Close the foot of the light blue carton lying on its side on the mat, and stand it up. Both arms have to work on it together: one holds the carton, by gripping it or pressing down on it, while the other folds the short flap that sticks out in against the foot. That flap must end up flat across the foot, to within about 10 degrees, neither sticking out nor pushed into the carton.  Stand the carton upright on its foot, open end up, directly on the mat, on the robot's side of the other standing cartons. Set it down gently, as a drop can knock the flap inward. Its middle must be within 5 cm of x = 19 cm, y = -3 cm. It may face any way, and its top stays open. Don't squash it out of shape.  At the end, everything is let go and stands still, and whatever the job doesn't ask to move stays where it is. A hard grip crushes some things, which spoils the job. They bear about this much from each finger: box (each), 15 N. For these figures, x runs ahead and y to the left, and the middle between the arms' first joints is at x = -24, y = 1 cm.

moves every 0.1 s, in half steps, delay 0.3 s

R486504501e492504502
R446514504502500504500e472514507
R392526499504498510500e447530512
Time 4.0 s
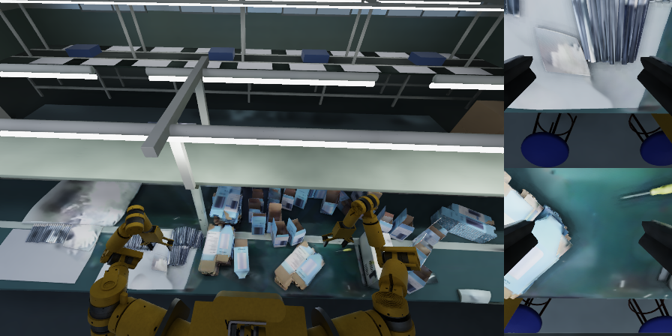C545 R616787376499600498600501497092e650735338 L378784368500600500600500497091e342737343

R341532491505496514500e421538516
R301530475505494516500e397542517
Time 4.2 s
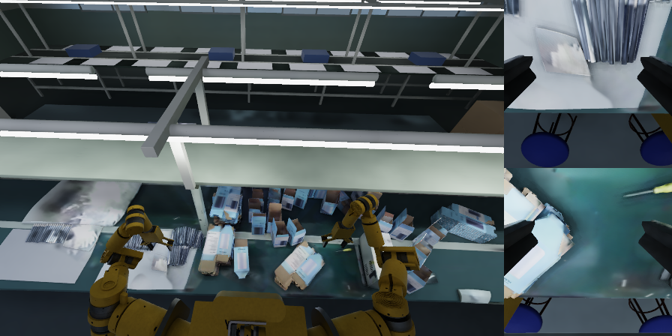C545 R613789375498600497600502497092e649736339 L379784368500600500600500497091e342737343

R270518456507492522500e380540513
R253502435507492526500e372536506
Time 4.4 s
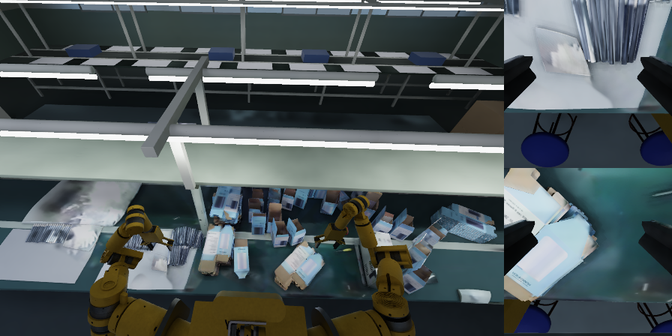C545 R596793374493600498600506496092e640740341 L379784368500600500600500497091e342737343

R252484413505490528500e366526500
R263466395505488530500e369518492
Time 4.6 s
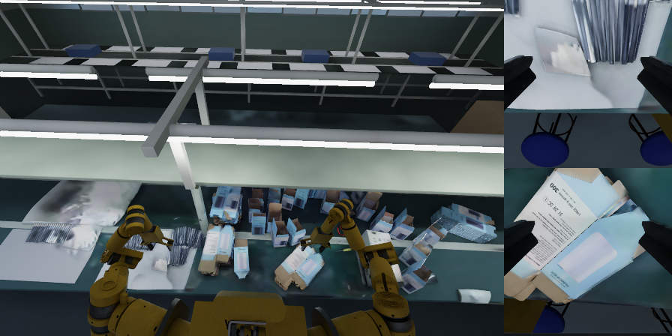C545 R573796370487599501599513498092e628745342 L379784368500600500600500497091e342737343

R291454387503488530500e381510487
R331448394501488526500e401502484
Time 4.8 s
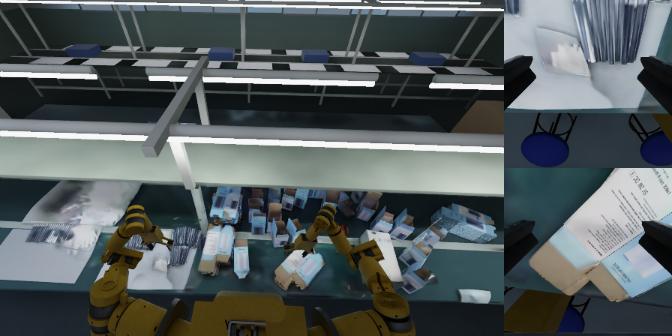C545 R547795361478597502597522500092e614748342 L378784368500600500600500497091e342737343

R376454412501492520500e425498485
R425468445501494514500e455500490
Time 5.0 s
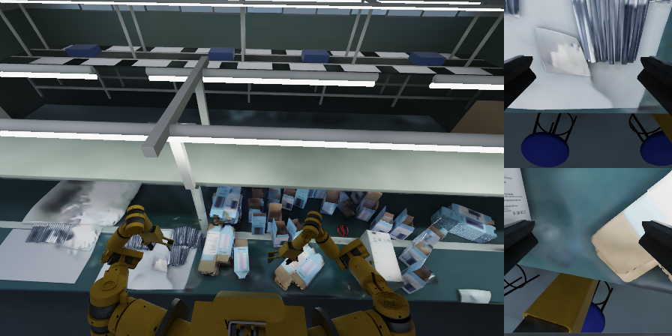C545 R525791349468595502595532503092e602749341 L378784368500600500600500497091e342737343

R471486481500498506500e484502495
R494494498
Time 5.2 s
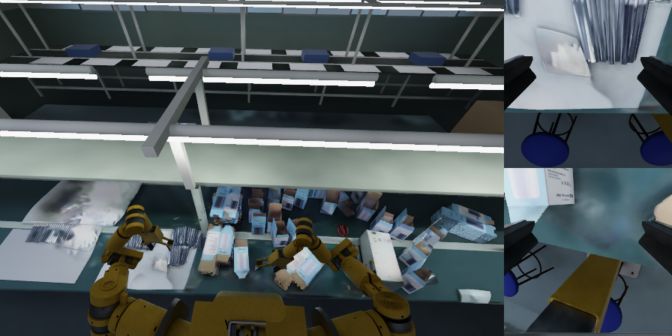C545 R514787342463593501593537505092e596749339 L378784368500600500600500497091e342737343

R498496502
R496496502
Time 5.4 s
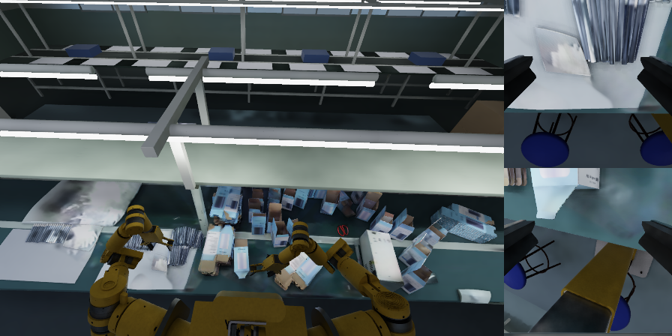C545 R508785337459591501591541507092e591749339 L378784368500600500600500497091e342737343

R496496502
R496496504
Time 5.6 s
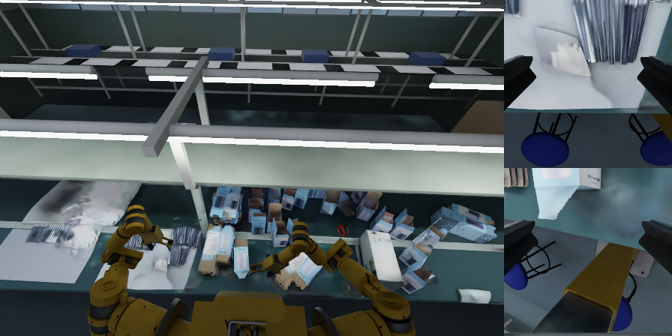C545 R508785337459591501591541507092e591749339 L378784368500600500600500497091e342737343

R498498502
hold
L510502500498500498500e504500504
L538508500494502496500e521500515
L578514500488504493500e543500528
L614516499481506489500e564498541
